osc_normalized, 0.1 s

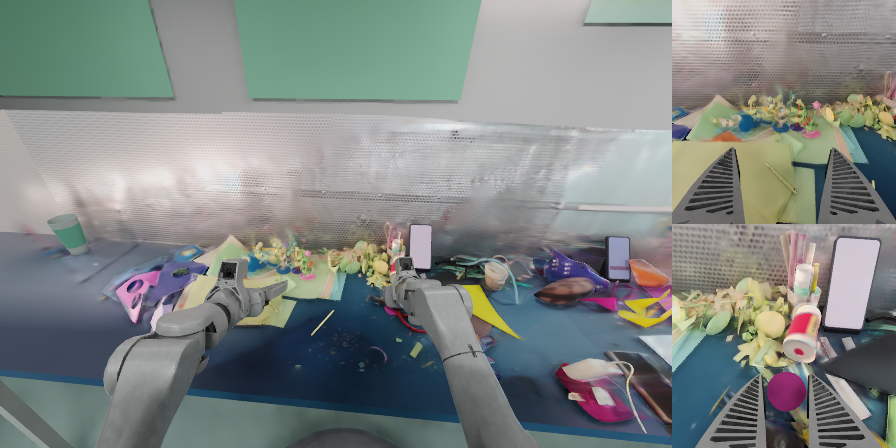R 526 -160 18, 76 -3 -65, 1 -100 5, 56. L 438 225 129, 88 -8 -47, -9 -100 0, 119. Base. Camera -117 25 636, 87 0 -50, 0 -100 0

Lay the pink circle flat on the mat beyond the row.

[0.003, -0.003, -0.004, 0.000, 0.000, 0.000, 0.06, 0.000, 0.000, 0.000, 0.000, 0.000, 0.000, -0.98, 0.000, 0.000, 0.000]
